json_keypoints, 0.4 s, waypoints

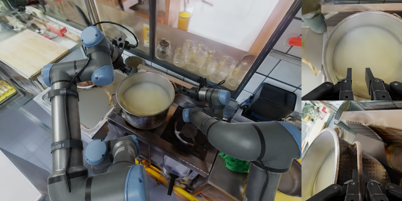R 576 149 196, 10 89 -45, 48 -44 -76, 9. L 369 371 414, 45 0 -89, 0 -100 0, 22. Camera -88 -62 1006, 50 31 -81, 53 -85 0
{"right": {"points": [564.8, 42.5, 249.8, 569.3, 155.3, 206.6, 583.3, 142.6, 184.6]}, "left": {"points": [314.7, 371.2, 521.4, 369.0, 349.8, 414.4, 368.8, 392.1, 414.2]}}

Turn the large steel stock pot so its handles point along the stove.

{"right": {"points": [421.2, -14.8, 247.0, 474.1, 84.8, 204.8, 477.6, 74.0, 188.4]}, "left": {"points": [314.7, 371.2, 521.5, 369.0, 350.1, 414.5, 368.8, 391.9, 414.3]}}
